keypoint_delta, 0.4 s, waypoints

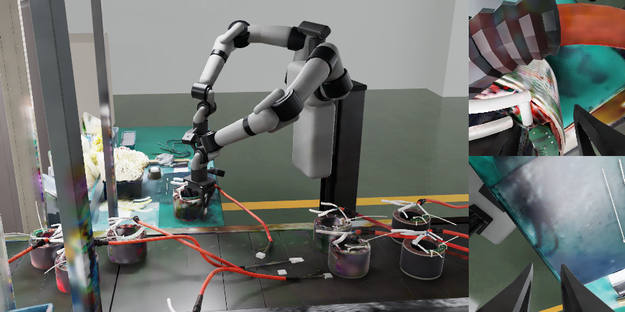R -126 697 1927, 1 100 0, -90 0 43, 25. L -118 795 1702, 1 100 0, 75 -1 -66, 45. Camera 851, 0 34 94, 100 0 0

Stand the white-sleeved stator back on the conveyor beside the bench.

R500500500505500498496500502 L498502498464500532532499472
